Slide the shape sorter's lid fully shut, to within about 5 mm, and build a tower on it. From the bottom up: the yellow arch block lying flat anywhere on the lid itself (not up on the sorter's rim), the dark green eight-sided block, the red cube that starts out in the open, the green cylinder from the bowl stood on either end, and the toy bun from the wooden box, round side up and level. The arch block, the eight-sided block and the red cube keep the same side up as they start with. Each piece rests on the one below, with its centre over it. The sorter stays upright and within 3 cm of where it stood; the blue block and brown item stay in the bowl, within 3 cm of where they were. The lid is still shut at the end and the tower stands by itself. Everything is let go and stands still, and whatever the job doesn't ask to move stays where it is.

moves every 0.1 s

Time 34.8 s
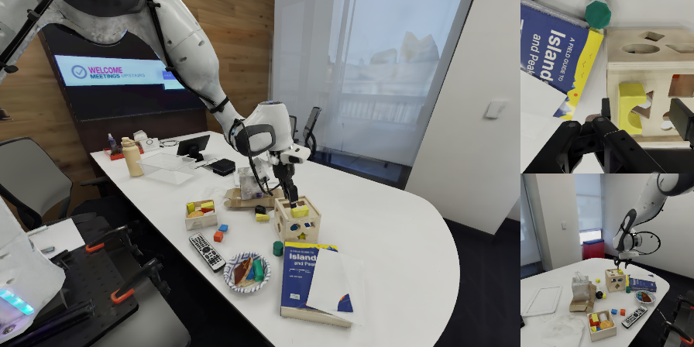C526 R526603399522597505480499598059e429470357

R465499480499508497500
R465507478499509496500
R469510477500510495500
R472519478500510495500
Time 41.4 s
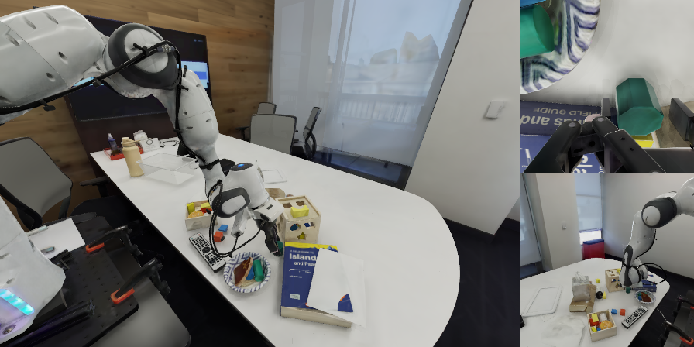C526 R516645387534594499505500600059e434496369

hold
hold
R499499499499500500460
R499499499499500500460
R499499499499500500460
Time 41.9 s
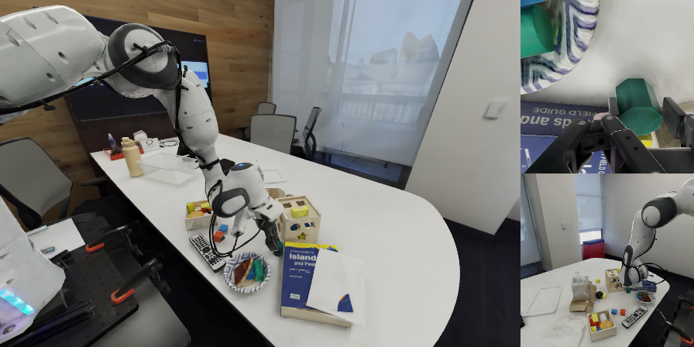C526 R516645387534594499505500600042e434496369

R499499499499500500460
R499499498499500500461
R500499497499501500461
R499499497499501500461
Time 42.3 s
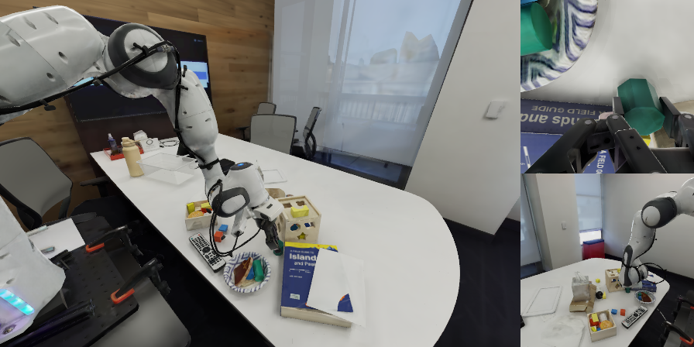C526 R516644387534594498504500600038e434496369

R499500497
R498501498
R498501499
R498501499
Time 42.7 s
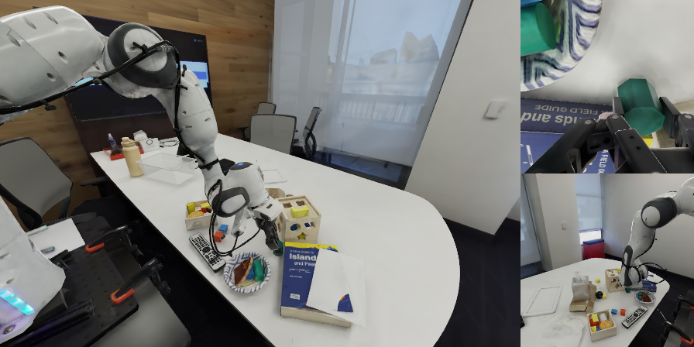C526 R516644387534594498505501600038e433496369

R493490498
R488480496
R486468496
R485458498501499500490
